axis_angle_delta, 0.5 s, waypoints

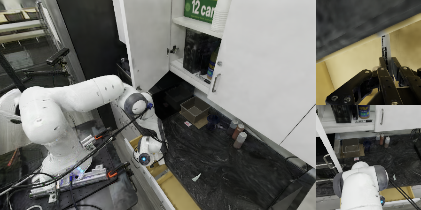R 415 40 -86, 32 39 -87, -26 -84 -47, 15. Camera 144 -528 1036, 38 64 -67, 85 -52 -1

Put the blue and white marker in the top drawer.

position: 0.0 -0.3 -1.7; rotation: -0.65 -0.60 -0.46 1.5; gripper: 3.4
